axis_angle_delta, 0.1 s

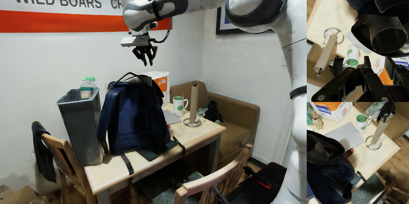R 718 55 471, 19 -34 -92, 82 57 -4, 31. Camera -61 516 588, 80 -49 -35, -54 -84 -4

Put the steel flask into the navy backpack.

position: 0.0 0.1 0.1; rotation: 0.89 -0.42 -0.20 0.1; gripper: 3.0
